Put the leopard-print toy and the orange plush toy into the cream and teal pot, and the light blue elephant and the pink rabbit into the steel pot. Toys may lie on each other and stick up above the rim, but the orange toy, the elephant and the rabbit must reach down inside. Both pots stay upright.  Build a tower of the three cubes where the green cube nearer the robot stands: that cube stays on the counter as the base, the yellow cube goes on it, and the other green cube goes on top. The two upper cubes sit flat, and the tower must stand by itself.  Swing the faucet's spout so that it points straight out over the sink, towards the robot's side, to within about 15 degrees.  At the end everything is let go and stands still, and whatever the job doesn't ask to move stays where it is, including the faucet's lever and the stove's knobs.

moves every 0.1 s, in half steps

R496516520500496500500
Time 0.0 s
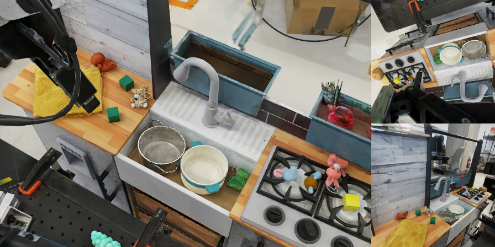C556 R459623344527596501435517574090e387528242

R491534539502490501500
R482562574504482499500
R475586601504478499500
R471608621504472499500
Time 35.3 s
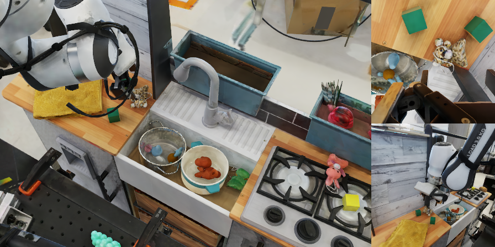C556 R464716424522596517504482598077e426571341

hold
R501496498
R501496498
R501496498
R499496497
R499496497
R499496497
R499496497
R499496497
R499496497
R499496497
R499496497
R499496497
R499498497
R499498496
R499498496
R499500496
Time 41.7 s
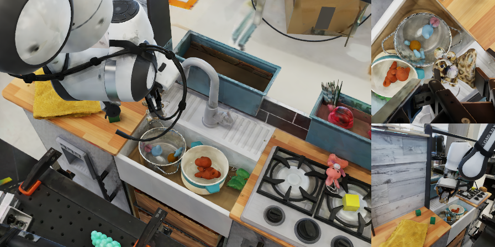C556 R482714403511599512473492596048e448563328

R624476372485452508490
R623492382485450508490
R608522401485452506490
R596550420488454504490
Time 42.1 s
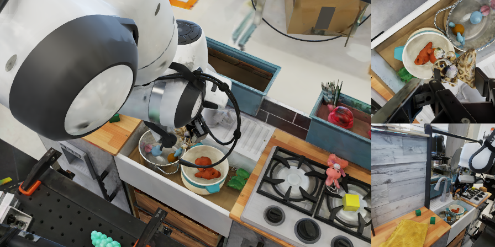C556 R501715385504600506452496587048e464563316

R563572455491464503490
R535586484493472502490
R514588502496482501490
R507582511497488497490
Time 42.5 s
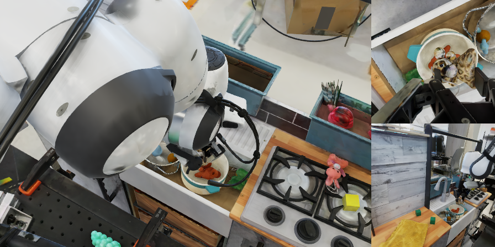C556 R506727379500600503441497581047e471573314

R511574512499492496490
R517568512500494494490
R522560511501496492490
R524556510501496492490
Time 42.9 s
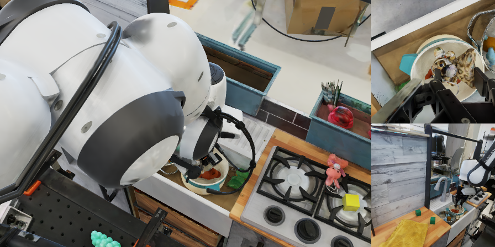C556 R504737379498600502440497580047e473581316

R522550509501496490490
R522546509501496490490
R523530507501496490490
R523514507501496490490
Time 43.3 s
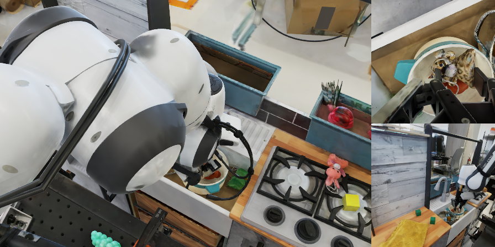C556 R505745380498600502440497580046e474589318

R523500507501496490490
R523492507501496492490
R522490505501496492490
R520490504501496492490
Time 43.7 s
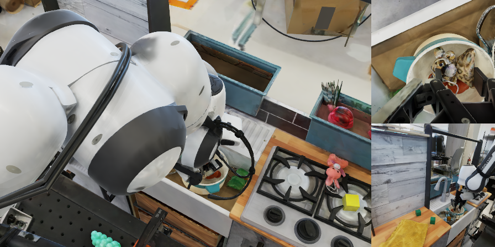C556 R506746380499600503439497579046e474590318

R515492501500498494490
R508494501
R503496499e491492510
R500496500
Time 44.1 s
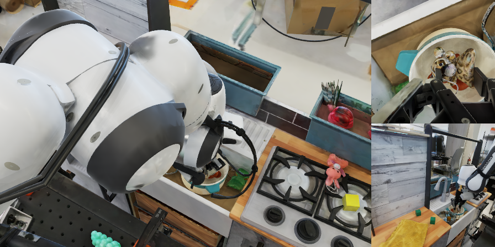C556 R508746381502600503438499578045e473590319

R498496499
R496494499
R496494499
R499494497
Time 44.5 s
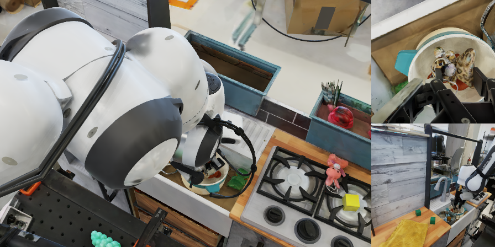C556 R508746381502600503439499579045e472590320

R499494497
R497496495
R496498494
R494498494
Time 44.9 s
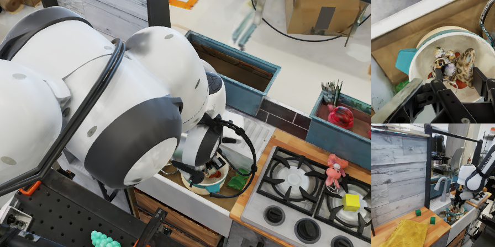C556 R508745381502600503440499580044e472590320

R496498494
R497498497
hold
hold
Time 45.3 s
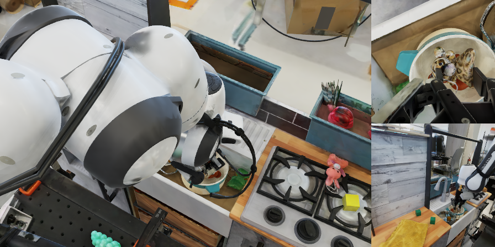C556 R507745381502600503439499579044e472589320

hold
hold
hold
R500502500500500500530
R500502500500500500530
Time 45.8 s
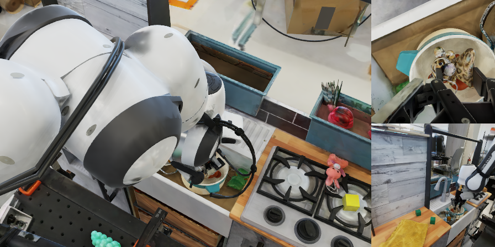C556 R507745381502600503439499579044e472589320

R500502500500500500530
R500500500500500500522
R500502500500500500513
hold
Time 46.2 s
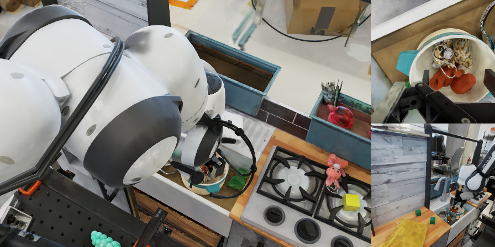C556 R507745381502600503439499579074e472589320

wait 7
R497474497
R496446494
R500398494504494495500
R507356492509490490500
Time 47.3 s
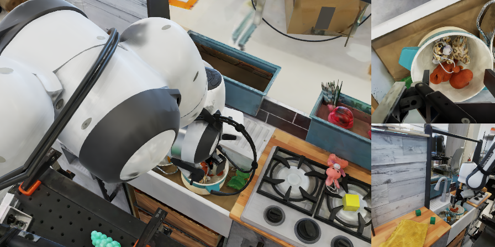C556 R508739381503600504438499579074e472584318

R535334482514484483488
R563328468517480480488
R603356450518476478491
R629386439520474479500
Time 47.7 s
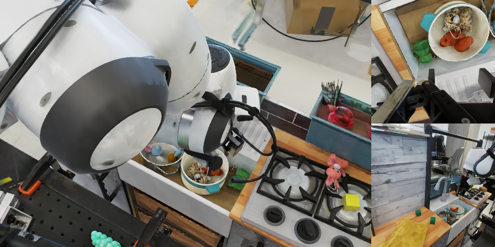C556 R517719380511599511432499574062e470568313

R649428437520474479500
R657458444521474480500
R662478456524472478500
R668486469524472478500
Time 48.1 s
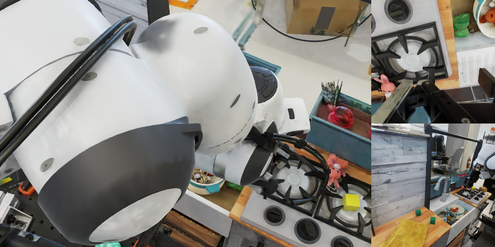C556 R543707367520595522423502564062e478566297

R679494481526472477500
R688502486527472475500
R683514495526476477500
R679524500526478477500
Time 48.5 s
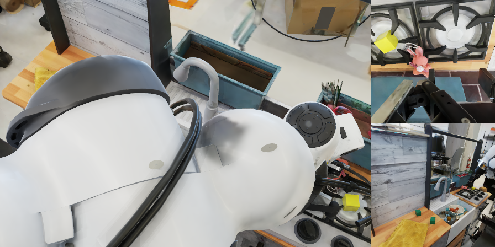C556 R566706361526590534415504553062e487576282

R643538513523484482500
R613548522518488485500
R577540523512494489500
R552526521509498492500
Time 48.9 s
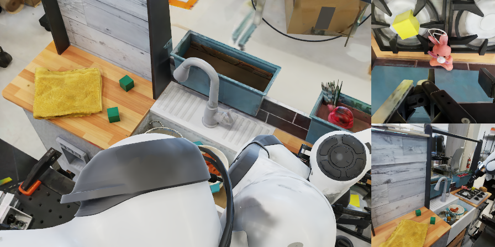C556 R578710362528586542412506547062e492590276

R539512515506500496500
R534502507
R532498500
R528498497
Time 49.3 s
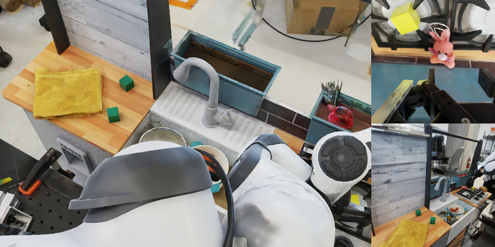C556 R581712365529585544412506547062e492594276

R523500495
R515504494
R508504496
hold
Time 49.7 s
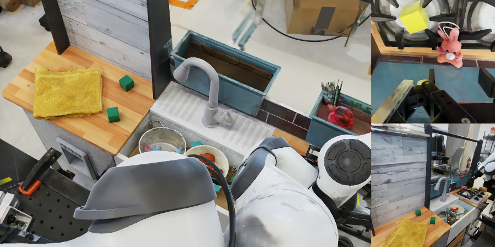C556 R583712364530585544412507547062e493597275

R497500503
R497498503
R497496503
R498498499
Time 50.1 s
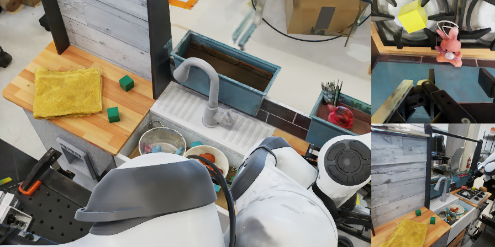C556 R583712364530584544412506548062e493597275

R498498499
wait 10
R499498497
R499498496
R499500496
R497500497
R496500499
R496500499
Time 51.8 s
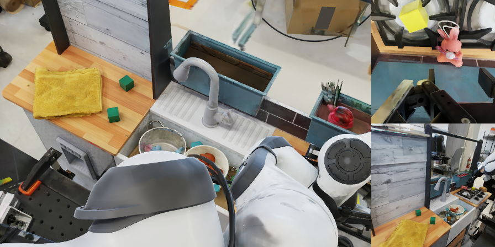C556 R583712364530585544412507547062e493597275

R496500501
hold
hold
hold
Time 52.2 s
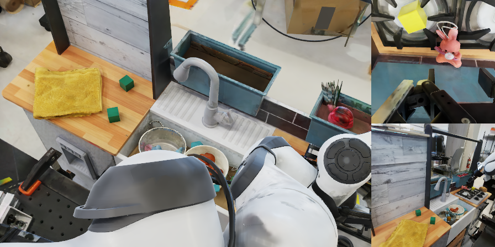C556 R583712364530585544412506548062e493597275

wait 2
R508520509500494500500
R517542518500488500500
R523560526501484498500
R533568534505486497500
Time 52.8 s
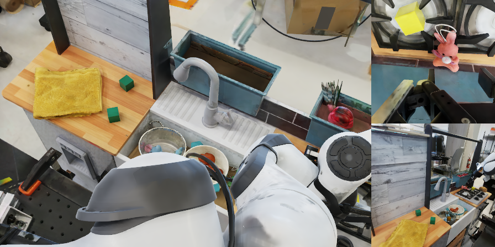C556 R582714365527586543410507544062e493598275

R537570533507490498500
R539566530507494498500
R538558525507498498500
R536548520505500497500
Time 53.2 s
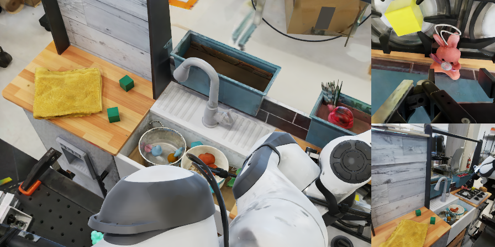C556 R584721369525586545408506539062e492609278

R532542517505502497500
R530538512
R527532509e486550529
R525532506e486548529
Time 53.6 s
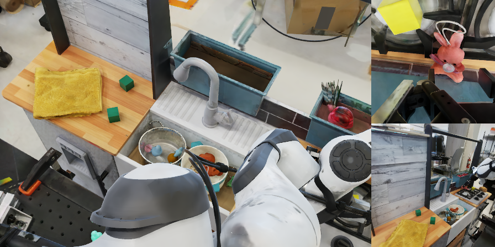C556 R585724372525586545408506539062e491614281

R524532504
R522532503
R520532498
R519530494
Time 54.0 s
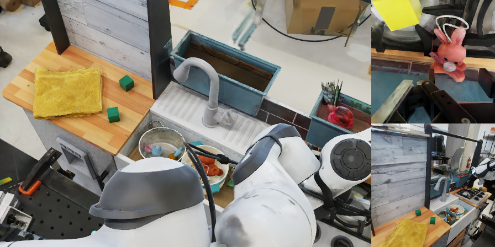C556 R586725373525585546408506539062e490616284

R518528491
R516526489
R516524490503500499460
R514522490503500499460
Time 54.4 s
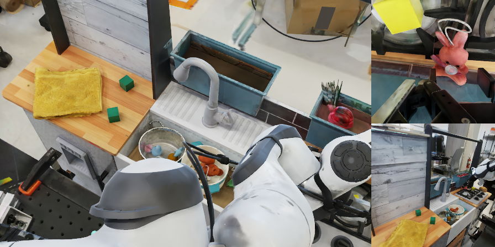C556 R587727373525585546408506539054e490617284

R515518492503502499460
R516510495503502499460
R513502498503502499461
R511498499503500499471
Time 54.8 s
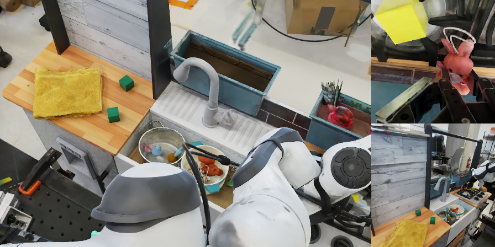C556 R588729372526585546408506540028e489620285

R506496500500500500472
R503496499500500500472
R500496500
R498496499
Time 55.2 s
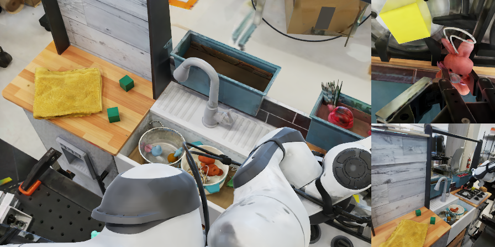C556 R589729372526585547408506540028e489621285

R497496501
R497496501
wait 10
R488478486
R478458470497502501490
R452426455492506506490
R426400444486510510490
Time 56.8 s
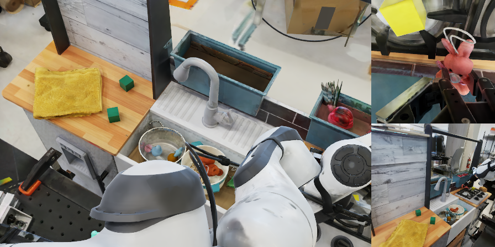C556 R586724371526585546409506541028e490612283

R382398457481512513490
R344408470478512516490
R308440494477512520490
R291466515477512520490
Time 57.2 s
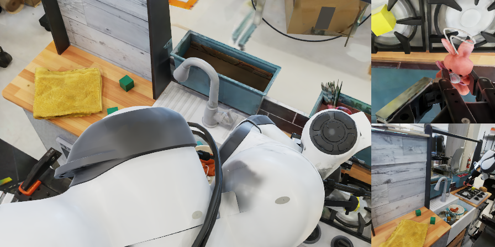C556 R569712370522590537412502547028e490587284

R296478532478512516490
R309482544479514514490e419382612
R319482552479514512490e413402612
R325480558480514510490
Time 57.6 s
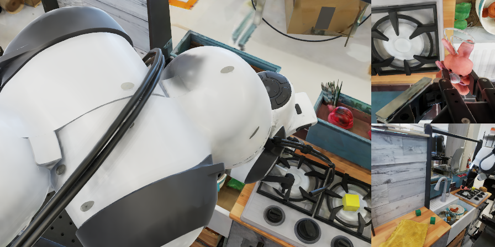C556 R540712376516595526415500553028e480572299

R328480561482514511490
R328482561482514511490
R329488560479514512490
R329492560479512514490
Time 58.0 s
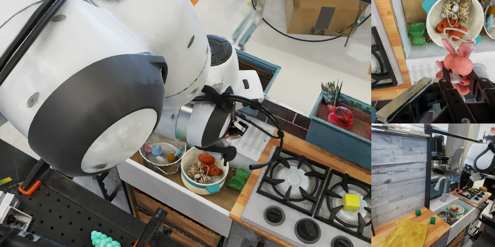C556 R514711386511598516419499559028e468564312

R333510561479512514490
R336528562479512512490
R365564552481512513490
R390596546482510511490
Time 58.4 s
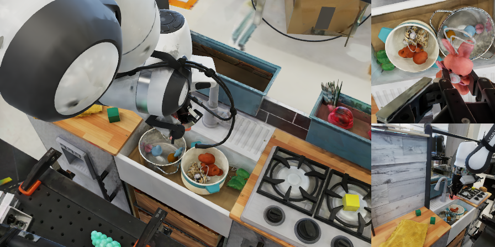C556 R493713392505600507423499564028e459562320

R434614535486508510490
R470622532489506507490
R494618532494504504490
R504612533
